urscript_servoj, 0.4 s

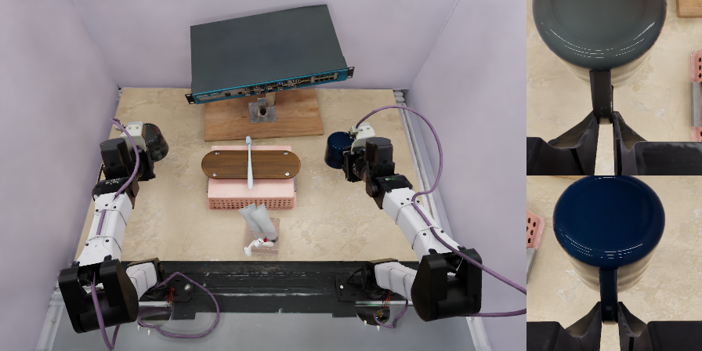R joints 7 67 42 -13 -4 -4, 332 -251 137, 76 17 -63, 23 -97 2, 12. L joints 11 63 42 -15 8 3, 325 346 152, 80 2 -60, 5 -100 3, 14. Camera -160 17 970, 48 -1 -88, 0 -100 1
servoj([0.1263, 1.1651, 0.7381, -0.2308, -0.0662, -0.0753]) # right
rq_move(219) # right
servoj([0.1984, 1.1002, 0.7401, -0.2693, 0.1340, 0.0563]) # left
rq_move(215) # left

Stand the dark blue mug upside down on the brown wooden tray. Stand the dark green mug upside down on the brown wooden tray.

servoj([0.2781, 1.0593, 0.8358, -0.3964, -0.0405, -0.0934]) # right
rq_move(255) # right
servoj([0.0516, 1.0792, 0.8626, -0.4468, 0.1508, 0.0578]) # left
rq_move(255) # left
